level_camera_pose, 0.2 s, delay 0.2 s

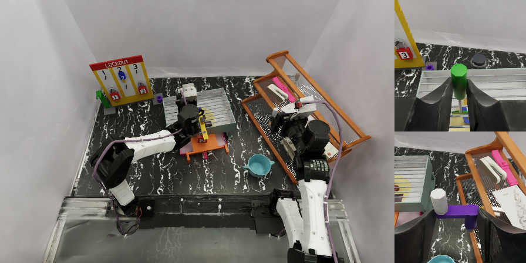R 292 660 459, -17 16 97, 98 1 17, 57. L -68 711 598, -19 0 98, 98 0 19, 18. Camera 962, -2 86 52, 100 2 0
R573665365483516597598501517057 L483678399481500598598500519018

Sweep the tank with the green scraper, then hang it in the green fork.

R573665365483516597598501517016 L483677399481500598598500519000
